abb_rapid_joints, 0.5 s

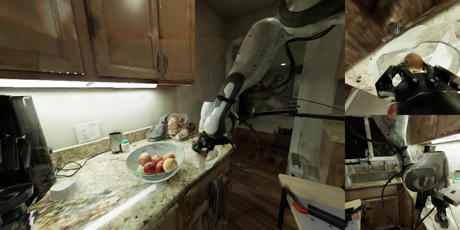R joints -18 20 -4 -137 0 171 27, 507 -220 23, 18 -11 -98, 73 68 6, 59. Camera 324 394 397, 52 -84 -18, -85 -52 -5
MoveAbsJ [-18.2,20.4,-4.5,-137.4,-0.4,171.4,26.5], vmax, fine, tool0;
g_MoveTo 59.2;

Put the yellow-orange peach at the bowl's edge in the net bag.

MoveAbsJ [-15.8,14.6,-6.5,-140.8,-1.5,169.3,28.1], vmax, fine, tool0;
g_MoveTo 58.6;
